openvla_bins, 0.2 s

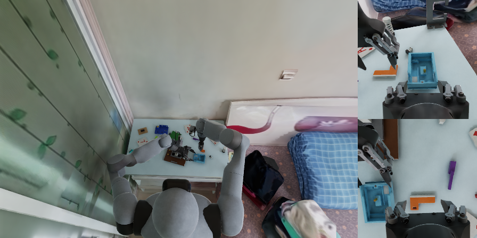R 178 213 1495, 7 58 81, 26 -80 54, 74. L 116 289 1450, 73 48 50, -21 84 -51, 63. Camera 1396, -2 -56 -83

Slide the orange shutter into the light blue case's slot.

128 128 128 128 128 128 212 127 128 131 120 119 127 137
